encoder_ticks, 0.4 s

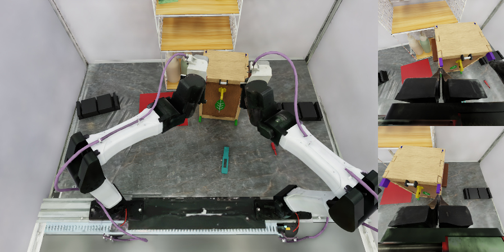R joints 33 69 60 -15 33 12, 344 -169 265, 94 0 -33, 0 -100 1, 0. L joints -52 91 79 -11 -34 -13, 363 -4 275, 92 -25 -31, -26 -97 2, 0. Camera -189 12 955, 50 2 -87, 0 -100 -3
2427,2828,2728,1873,2419,2184,0,1460,3085,2950,1925,1657,1898,0

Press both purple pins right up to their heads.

2418,2837,2733,1886,2398,2176,0,1467,3109,2965,1927,1664,1906,0
